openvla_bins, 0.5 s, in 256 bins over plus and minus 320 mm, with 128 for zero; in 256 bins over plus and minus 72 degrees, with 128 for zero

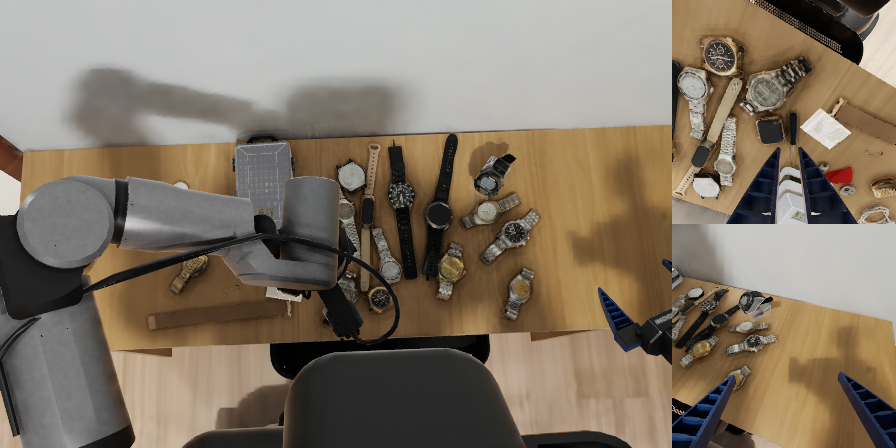R 426 82 895, -32 -59 74, 92 -38 10, 101. L -36 72 986, 0 23 97, -85 51 -12, 17. Camera 1050, 0 -24 -97

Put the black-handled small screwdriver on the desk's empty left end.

128 128 128 128 128 128 255 128 134 146 128 127 127 42
